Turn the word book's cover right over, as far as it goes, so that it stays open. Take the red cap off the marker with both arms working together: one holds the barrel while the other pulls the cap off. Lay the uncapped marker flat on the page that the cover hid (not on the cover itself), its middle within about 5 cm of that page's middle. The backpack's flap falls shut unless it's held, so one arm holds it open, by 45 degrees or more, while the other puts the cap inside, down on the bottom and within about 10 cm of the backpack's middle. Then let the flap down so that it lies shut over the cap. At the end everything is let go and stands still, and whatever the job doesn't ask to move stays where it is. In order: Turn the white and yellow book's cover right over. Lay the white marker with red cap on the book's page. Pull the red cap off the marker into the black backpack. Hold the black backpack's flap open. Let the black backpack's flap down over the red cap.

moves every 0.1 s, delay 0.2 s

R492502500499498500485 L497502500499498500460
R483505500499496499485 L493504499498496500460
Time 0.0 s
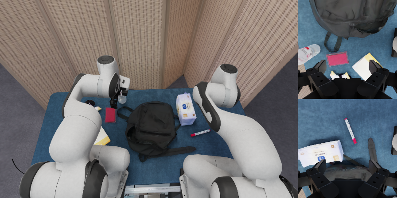C557 R582715370499600501488500401085e570630252 L457714380500600501490501400085e446630261

R469508500497494499488 L487507498497493501460
R457512500496493499500 L481510497495489501460
R457514499496494500500 L481512497495489502460
R454517498495495500500 L478514495493487502460
R454518498495495501500 L477515494492486503460
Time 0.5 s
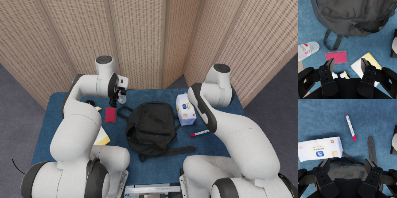C557 R573716370500600499496499400070e571629253 L454716380500600499497499400044e448629263

R452518499495495501500 L475515492492485503465
R450518500495496501500 L473515492491484503475
R449517502495496501500 L473514492491483504484
R449516504495496502500 L473514492491483504493
R448516505495496502500 L473513493491483504500
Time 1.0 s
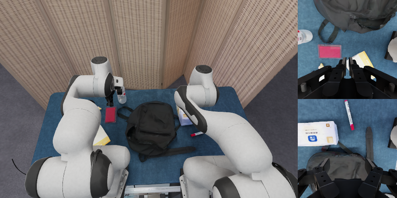C557 R556721369501600494504494400070e571628257 L446721378499600492515492401001e450627267

R448516506495497502500 L473513493491483503500
R447516506495497502500 L473512493491483503500
R461512505496498502500 L480509495492488503499
R460512505496498502500 L480508495492488503499
R458512505496498502500 L480509495492487503499
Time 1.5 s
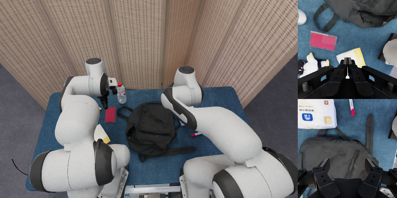C557 R539725369500599490510490401070e571625265 L437725376499599484534486407001e452625272

R451514505496497502500 L476510494491485504499
R460512505496498501500 L480508495493488503499
R458513505496498502500 L479509495492488503499
R456514505496498502500 L479509495492487503499
R451515505495498502500 L476510494491485503499
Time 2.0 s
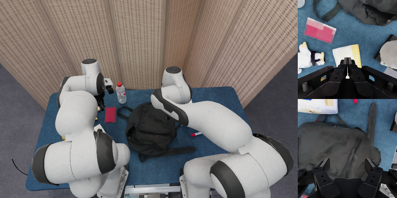C557 R526728369500599487515487402070e569623273 L431729375500598478547481414001e452624278

R460513504496498502500 L480508495492488503499
R457513504496498502500 L479509495492488503499
R455514504496498502500 L479509495492487503499
R449514504495498503500 L476510494491485503499
R459512503496498502500 L481508495492488502499
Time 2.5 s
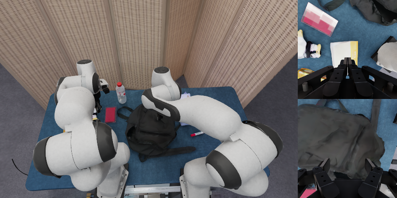C557 R513731369499599484520485403070e567623282 L425732374502596472560477423001e451622284

R457513503495498502500 L479509495492488503499
R455514504495498502500 L478509494492487503499
R449515504495498502500 L476510494491485503499
R458513504496498502500 L480508494492488503499
R456515504496498502500 L479509495492488503499
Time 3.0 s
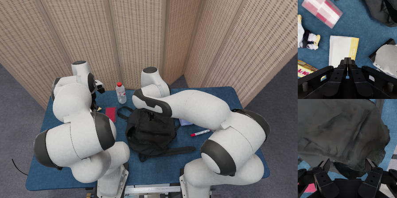C557 R499734369499598480525481405070e563623292 L418736372505594467571474435001e449621291

R455515505496498502500 L479509495492487503499
R450516505495497502500 L476510494491486503499
R460514504496498501500 L480508494492489502499
R458515505496497500500 L479509494492488503499
R457516506497497500500 L478510494491487503499
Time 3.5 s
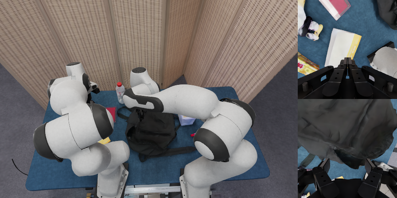C557 R484737369496597476530478407070e559625302 L412739371508592462581472448001e447621297

R452517506496496500500 L476511494491485503499
R461515506497497500500 L480508495492489503499
R460517506497497500500 L479509495492488503499
R458517506496497499500 L479509494491487503499
R452518506496496500500 L476510494491486503499
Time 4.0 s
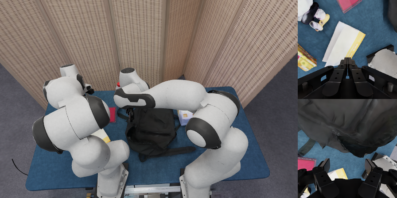C557 R470741369496596473534476409070e554629313 L405742370512590459588471462001e444622304

R461515505496497499500 L480508495492489502499
R460516504496496499500 L479509494492489502499
R459517505496496499500 L478510494491487503499
R454518505496495499500 L476511494490485503499
R463515504496497499500 L481509495492489502499
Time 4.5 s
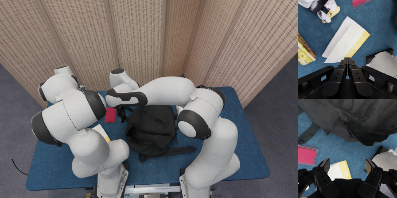C557 R456745370496595470539474412070e547635323 L399746368517588456593471478001e440623310

R461517504496496499500 L480509495492489502499
R459518505495496499500 L481510494491488502499
R454519506495495499500 L479511494491485503499
R463516505496497498500 L484509495492488502499
R460518506496497499500 L485510495492488501499
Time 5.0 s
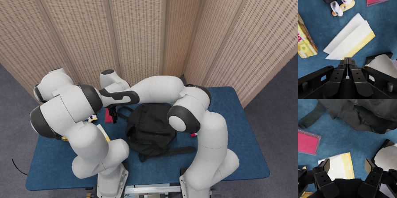C557 R443749370496594467545472415070e539644330 L392749366521585452596473494001e436624317

R459519506497496499500 L486511494492487501499
R454520507497495499500 L486512495491485501499
R462518507497496499500 L489510496493488501499
R460521507497497499500 L491512496493487500499
R459523509497496499500 L492514496492485500499
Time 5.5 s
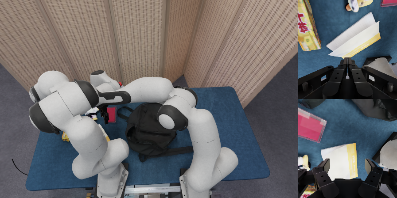C557 R429753370497593464550470419070e530656336 L386753364525583450597476509001e431627322

R455524510497496499500 L493515496492483500499
R463533506497495497500 L493520494490480501499
R472540503496494495500 L495524493489478501499
R484536503497496496500 L497519495491483501499
R494535503497496496500 L501521495491483500499
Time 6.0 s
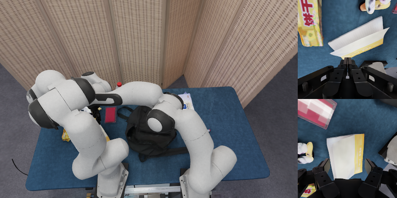C557 R416759370500592460554466423070e520671339 L383758362532580449594480529001e427630328

R501530503498497497500 L504520496492483501499
R505525503499497497500 L505518496492484501499
R503517504500497498500 L505518496493484501499
R501510504501497499500 L504516498494485501499
R499506504501497499500 L503515499495487501499
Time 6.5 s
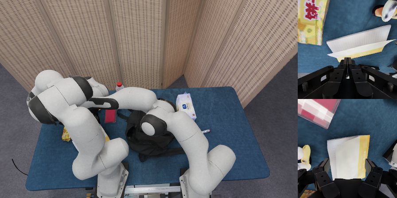C557 R416769369504590457554462425070e515682339 L384765359540576449587485546001e423634333

R499504504 L502514500495488501499
R499505503 L501511501496491501499
R500506503 L501511502497490501499
R500508502 L502511503497489502499
R501508502 L501511503497490502499
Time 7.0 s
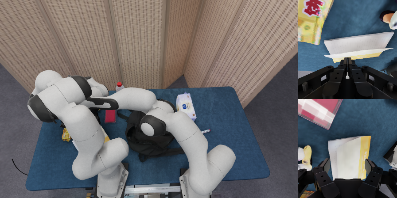C557 R415769370504590457555462425070e514684339 L385769359545574450582489557001e421636336

R500507502 L501509503498492501499
R500504501 L501507504499493501499
R499501501 L500506504499494501499
L499504503499495501499
R500498501 L499504502499496500499
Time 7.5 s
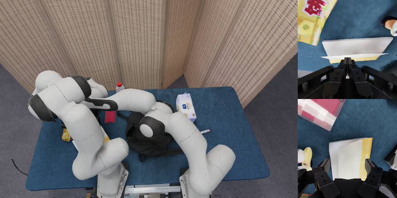C557 R415771370506590458556462426070e513686339 L385771359547574452577491563001e420637337

L499504502
L500504502
L500504501
L500503501
hold
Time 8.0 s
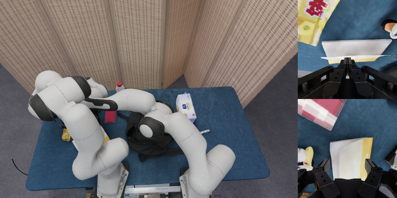C557 R415771371506591458556462426070e513686339 L385772360548574453576492565001e420637337

hold
hold
L501498500
L501498499
L501498499
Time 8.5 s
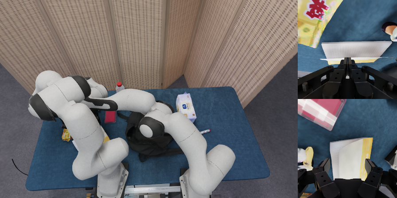C557 R415771371506590458556462426070e513686339 L385772360549573453575492566001e419638338

L501498499
L501498499
L501498499
L501498499
L501498499
L501498499
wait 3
R504508493 L502507498
R508517486499499498500 L504516495499501499499
R508525483 L505528493
R507529483 L506539492498500499499
R500520491501501502500 L509539490500500500499
R496510499502502503500 L513534487
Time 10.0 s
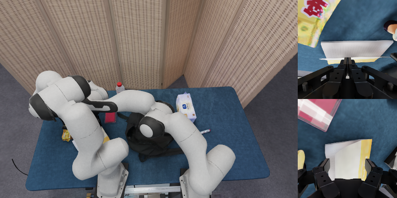C557 R417778366509590457556460428070e513686339 L386775358550572452575493566001e419639339

R495501503502502503500 L513526487
R497496504502502503500 L511519489503501501499
R498495503 L508516492503501501499
R499496502 L506514495504502501499
R499497501 L504514497504502501499
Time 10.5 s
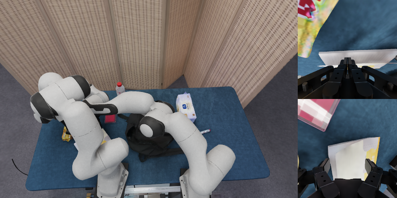C557 R416781366506591458556462426070e513685339 L390783353550572452574494567001e417641342

R499498500 L503514499504502501499
L502514501503502500499
L502514502503502500499
R504501494499500499500 L501515503503502500499
R508504490498500498500 L500516503503502500499
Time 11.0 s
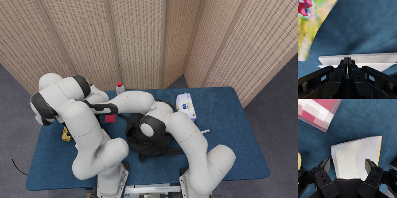C557 R416780366505591459556463426070e514684339 L390785352550573452574494568001e417642342

R509505488 L501515503503503499499
R508504487 L501514503503503499499
R505495490499501501500 L501512503503503499499
R501486493 L500512503502502500499
R501479493 L500511503502502500499
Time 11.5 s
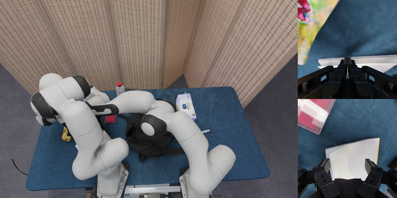C557 R419782364507591459556462427070e515681339 L390786353549573453574494567001e417642342

R501475491 L500511503502502500499
R498473494498502500483 L501510502
R495471496497503500483 L501507501
R497471495495504498469 L500507501
R501472492494504496478 L500507501
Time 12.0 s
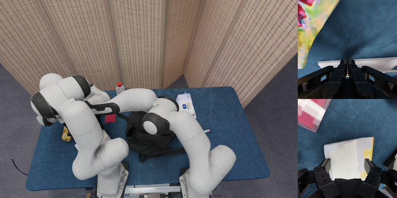C557 R419775363506591460557464426059e517675339 L390787353549574453574493566001e417643343

R500477494493504496467 L501507501
R496481497493505496476 L501507501
R498487495493504495484 L501507501
R500492493493503495493 L501507501
R498497493494502496482 L501507501
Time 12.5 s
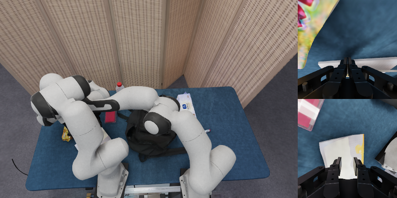C557 R421767362509589456553458426018e518673338 L390787353549574453575493566001e417643343

R495499494495502498482 L501507501
R493498496496502499485 L499496504502501501499
R491496497496502499494 L497485506503500501499
R499496494495504498500 L499484504502501501499
R506497490495506497500 L501484502501501500499
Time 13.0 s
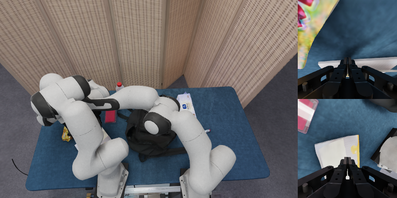C557 R423766361511588454551456427001e518672338 L390787353549574453575493566001e417642342

R511498485495511497500 L503486501
R515498481496515497499 L504489499
R513497479497520498499 L504490499
R511495478499523499499 L505491500
R508494477500525499499 L504491501
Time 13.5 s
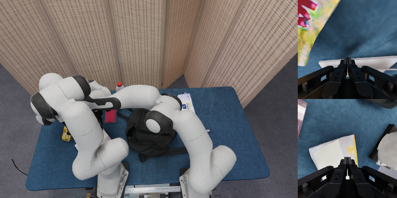C557 R426767358508586450541452423001e521668338 L389786355548575454575492566001e417641342

R507494476500526499499 L504491502
R505494475500527499499 L504491503
R504494475500527500499 L504491504
R502495475500527500499 L503492504
R501494476500525500499 L503492504
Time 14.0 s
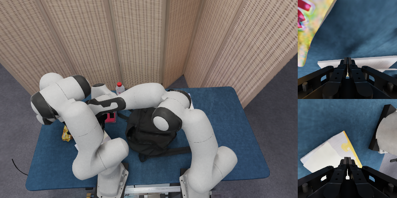C557 R428767352492587451515452413001e528656335 L390786355548575454575492565001e418641342

R500494480499519500499 L503492503
R496492484499519501499 L503492503
R492492488499520502499 L502492503
R491492492499516502499 L502493503
R490492496499512502499 L501494502
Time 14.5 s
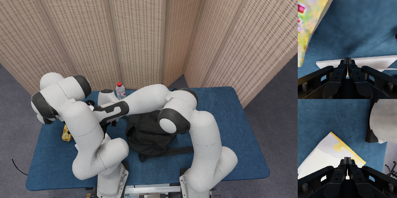C557 R429767346479587456491453412001e532648330 L390785356548575454576492565001e418641342

R488491499499509502499 L501494501
R485490502499508502499 L501494501
R484491502498507502499 L501495501
R485492501498505502499 L501496500
R486493499498503502499 L501497500
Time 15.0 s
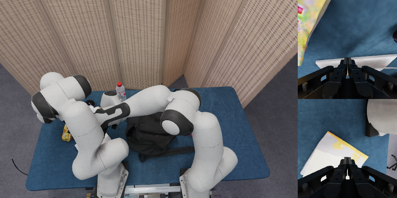C557 R429766347474588460482455413001e534646328 L390785357548574453576491565001e418641342

R487493498498502502499 L501498499
R487494497498502502499
R487494497498502502499
R488494497498502502499
R489494498
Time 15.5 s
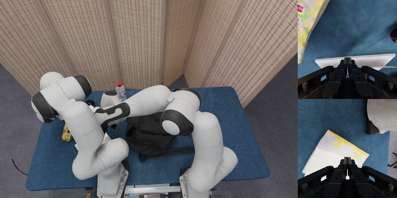C557 R428766347473588460480454413001e534646328 L391784357548574454575492565001e418641342

R491495499
R493497501
R496499502
R498501501
R499502500
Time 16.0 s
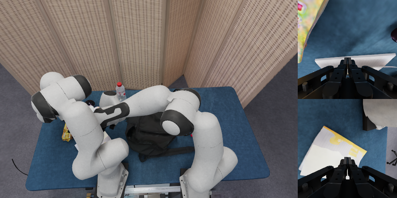C557 R425764346471587460480453414001e534646328 L391784357549574453575492566001e418641342

R499503499
R499503499
R499503499
R499502500
hold
hold
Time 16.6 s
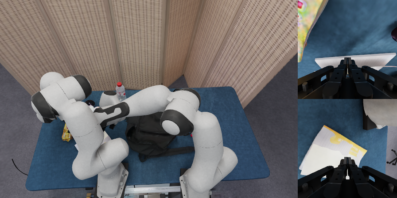C557 R425764347471587460480453414001e533646329 L391784357549574453575492566001e418641342

hold
hold
hold
hold
hold
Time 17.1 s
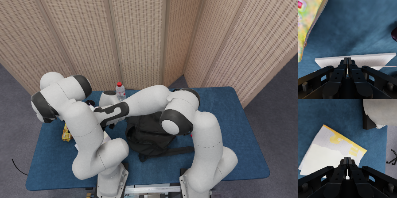C557 R425764347471586459480452414001e533646329 L391784357549574453575492566001e418641342

R500500502500499500540 L499501500498501500499
R498499504501498501540 L499502500497502500499
R496498508501496501540 L500503501494504499499
R494498512501494501540 L500505501491506499499
R492499516502490502540 L500506501488507498499
R491500520503488502540 L499508502487508498499
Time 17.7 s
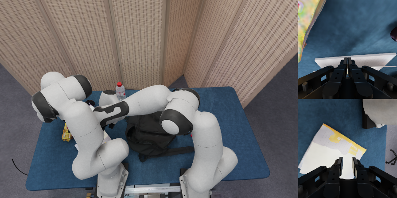C557 R424763347471586458481452414029e533647330 L392784357547573451577493564001e419642343

R491502522503484502533 L498508503488507498499
R491503522503482502525 L497508503490505499499
R491504521503481501516 L498506501492503499499
R491505520503480501508 L499505498494502499499
R490507520504479501500 L501503496495501499499
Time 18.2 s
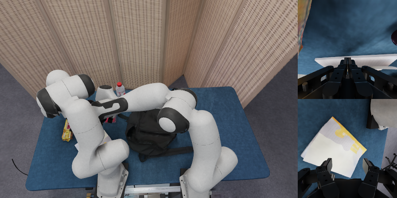C557 R421762353476586455498453412070e531652333 L393785357544568441581499558001e419645347

R490508519504479501500 L502502494496501499499
R489509519504479501500 L504501493497501499499
R488510518504479501500 L506501491497501499499
R487511518504479501500 L506501491497500499499
R487512518504479501500 L506500492
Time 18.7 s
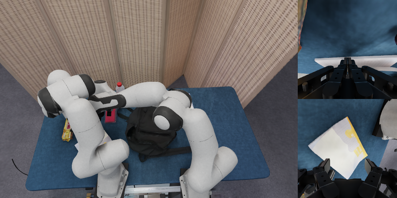C557 R420762359486586452520455413070e527660338 L393786356544566439581500558001e419646348

R487513519505479501500 L505500494
R487514519505479501500 L504499495
R487514519505479501500 L502498497
R486514519505479501500 L501498498
R489513517505480501500 L501496499
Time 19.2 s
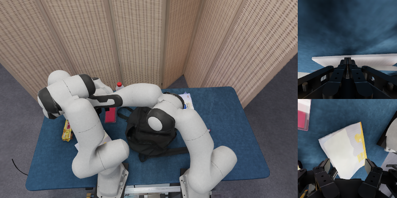C557 R418765364496587452541457419070e521671340 L395786353544565438581500558001e420646348

R491513515505482501500 L501495498
R494511512504484500500 L501494498
R496509509504486499500 L501493498
R498506506503489499500 L501492498
R499504503503491499500 L501491497
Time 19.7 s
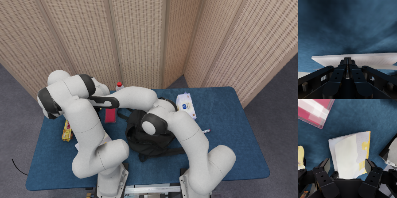C557 R417769368505588453556458428070e515682340 L395786353544565439581499558001e420645348

R498502502503494499500 L501491497
R497501502504495499500 L502491497
R496501502504496499500 L502490496
R496501502504496500500 L502490496
R496501501504497500500 L502490496
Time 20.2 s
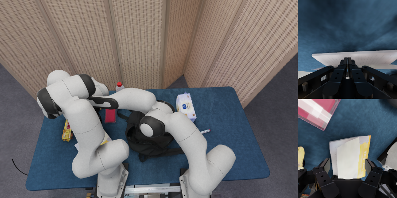C557 R418770368508588452559457431070e513686339 L396784353544566439581499558001e420644347

R497501501504497500500 L502490496
R497501501504497500500 L502489495
R497500501503498500500 L502489495
R498500501 L501490495
L501492496
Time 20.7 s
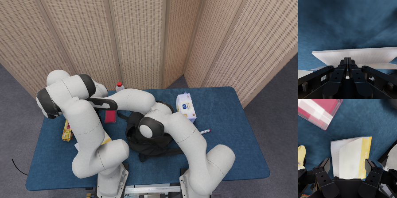C557 R417770368510589455561459432070e512687339 L396783353544566439581499558001e421642345

L501493496
L501494497
L501495497
L500497499
hold
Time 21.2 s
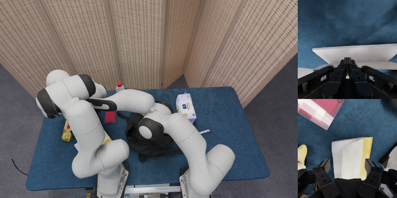C557 R417770369510589456561460432070e512687338 L396781352544565438581500558001e421642345

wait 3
R502502497 L501503497
R503504494499500499500 L503505493
R505508491 L505509490502500501499
R506510488 L506512489504500502499
R506512487498500499500 L505514491506500503499
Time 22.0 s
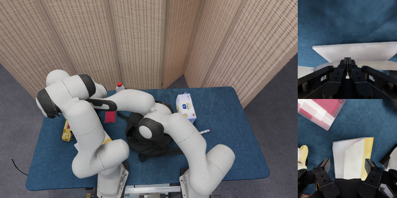C557 R417771369510589456561460432070e512687338 L397781351544564437581500558001e422641344

R507512486e504490501 L504513493507500504499
R507509487 L501513498507500504499
R506508487 L498512501507500504499
R505505489 L497512503505500503499
R504502490 L498512503504500502499
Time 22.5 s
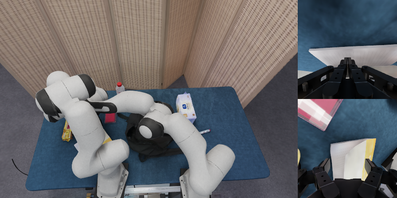C557 R418777366510589456561459432070e512687338 L398785348542569440582501558001e422640343

R509501487 L498512503503500501499
R514500484499500499500 L499512503503500501499
R517500481 L499512503
R519499479 L499511503
R516490482 L499511503
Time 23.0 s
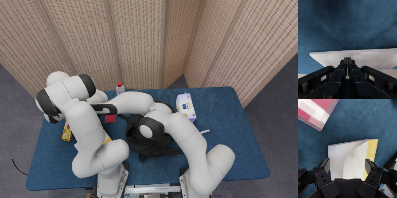C557 R419781363511589456561459432070e513684338 L398786349540571442582501558001e422640343

R513482484499502501500 L499510503
R511475486 L499510503
R511470486498502500500 L499510503
R510469489498503499484 L499510503
R507469491497503499484 L499510503
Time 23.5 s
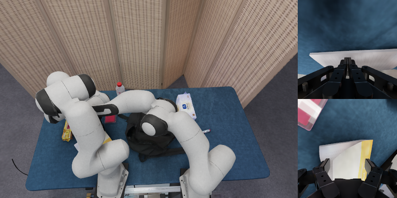C557 R422778360510590457562460432070e516677338 L398786349540571442582501558001e422640343

R508471491496504497469 L499510503
R510473488495504495478 L499510503
R508478490495505495467 L499510503
R504482493495506495476 L499510503
R505486492495505494484 L499510503
